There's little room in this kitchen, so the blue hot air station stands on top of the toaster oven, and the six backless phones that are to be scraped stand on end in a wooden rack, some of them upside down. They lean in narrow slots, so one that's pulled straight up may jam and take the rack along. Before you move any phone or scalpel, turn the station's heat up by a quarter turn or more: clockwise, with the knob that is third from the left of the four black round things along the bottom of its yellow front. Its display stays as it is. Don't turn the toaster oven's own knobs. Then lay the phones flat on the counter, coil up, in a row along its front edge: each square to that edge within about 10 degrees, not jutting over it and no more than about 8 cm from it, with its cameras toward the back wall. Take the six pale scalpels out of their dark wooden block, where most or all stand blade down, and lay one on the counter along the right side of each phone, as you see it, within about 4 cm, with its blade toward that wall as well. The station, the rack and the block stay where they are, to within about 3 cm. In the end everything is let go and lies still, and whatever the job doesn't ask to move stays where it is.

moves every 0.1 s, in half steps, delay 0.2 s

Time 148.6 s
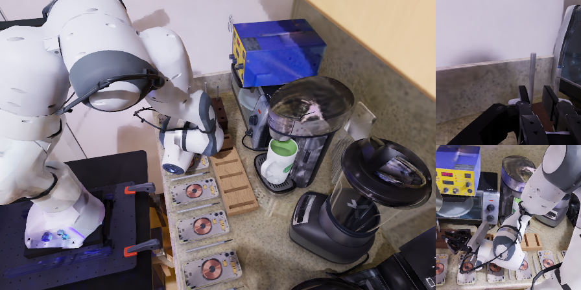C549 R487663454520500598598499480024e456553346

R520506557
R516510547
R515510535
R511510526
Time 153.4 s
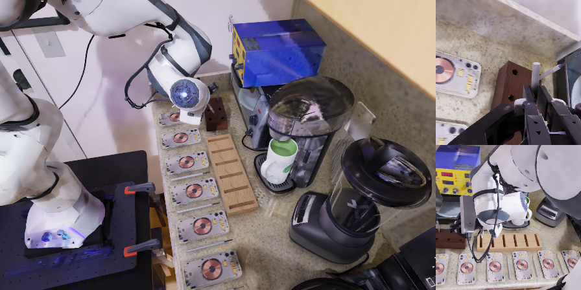C549 R488655443506565575582454534008e416530354

R446538416442432462492
R442542416444430465492
R439544415445426467492
R437546418445424469492
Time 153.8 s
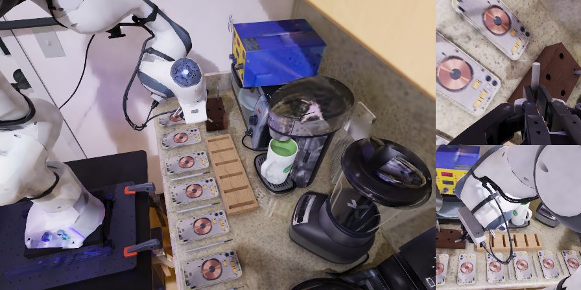C549 R481662431498585553554456572008e410528354

R439548420446422471492
R443550422447422473492
R446550425448420475492
R454560428456434480492
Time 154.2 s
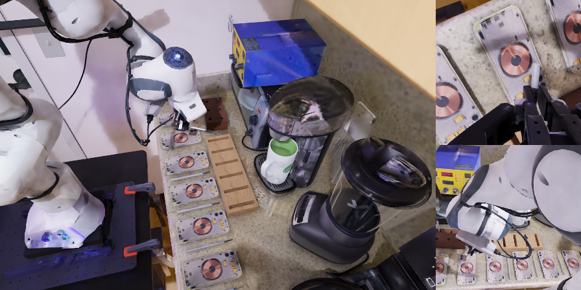C549 R471671420494596526514475596008e407528355

R462568432467450484492
R477566456481470491492
R487562480493484499492
R494548502501494502492
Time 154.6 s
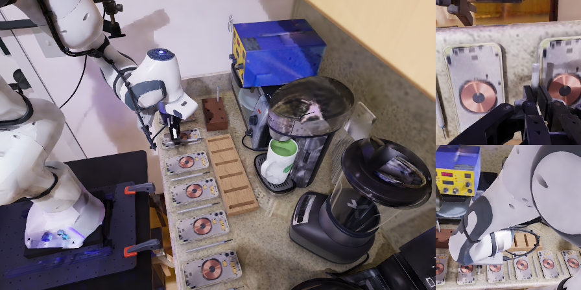C549 R464678410500600503482497598008e407528356

R500540511504498505492
R503526512
R506514513
R506506515
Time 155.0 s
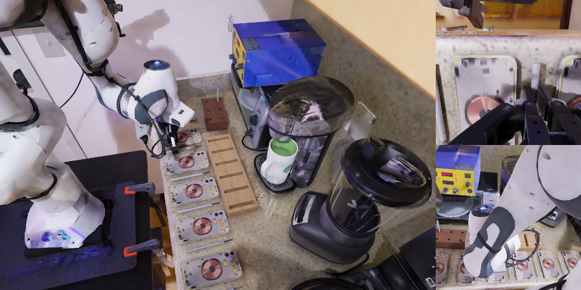C549 R462687405501600498475502597008e418530353

R507502512
R507500510
R507500510
R506502508
